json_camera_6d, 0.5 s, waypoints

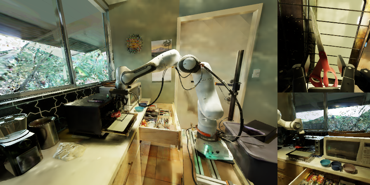R -165 132 854, -9 97 23, 99 12 -12, 59. Camera 486, -4 -98 -22
{"arm": {"position": [-0.165, 0.132, 0.854], "rotation": [0.146, -0.214, 0.966, 0.986, 0.117, -0.123], "gripper": 0.059}}

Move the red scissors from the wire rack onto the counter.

{"arm": {"position": [-0.170, 0.163, 0.859], "rotation": [0.145, -0.218, 0.965, 0.984, 0.138, -0.117], "gripper": 0.059}}
